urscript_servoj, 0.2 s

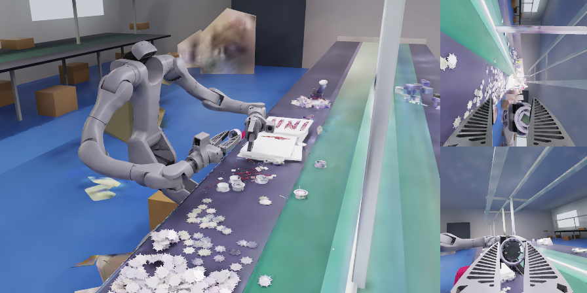R joints -100 -40 6 -102 55 3 67, 447 -116 264, 35 91 23, 94 -34 -9, 49. L joints 59 44 30 -85 -144 62 7, 499 -40 226, 18 -98 -7, 5 -6 100, 77. Camera 967 -1663 813, -33 88 -34, 94 35 0
servoj([-1.7390, -0.7012, 0.1005, -1.7784, 0.9518, 0.0541, 1.1643]) # right
rq_move(151) # right
servoj([1.0286, 0.7705, 0.5265, -1.4792, -2.5082, 1.0907, 0.1285]) # left
rq_move(91) # left

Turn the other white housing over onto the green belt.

servoj([-1.7263, -0.7237, 0.0565, -1.7610, 0.9927, 0.1091, 1.1543]) # right
rq_move(161) # right
servoj([1.1602, 0.7556, 0.4896, -1.4994, -2.5375, 1.1086, 0.0091]) # left
rq_move(89) # left
